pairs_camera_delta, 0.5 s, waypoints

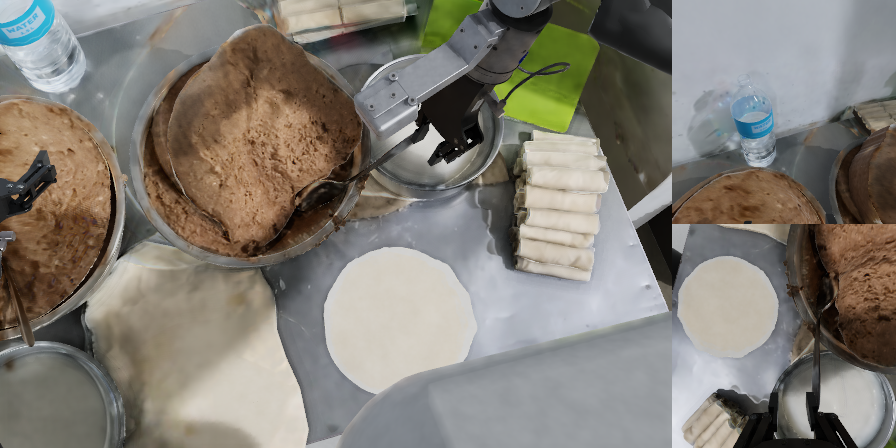R 104 -89 811, -23 46 86, -52 -80 28, 25. L -336 -59 733, -1 -60 80, 100 -2 0, 70. Camera 951, 0 -29 -96

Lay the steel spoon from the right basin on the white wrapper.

R: position x=-16 y=-28 z=-2 rotation rx=-2.6 ry=+3.2 rz=+8.1 grip=+1
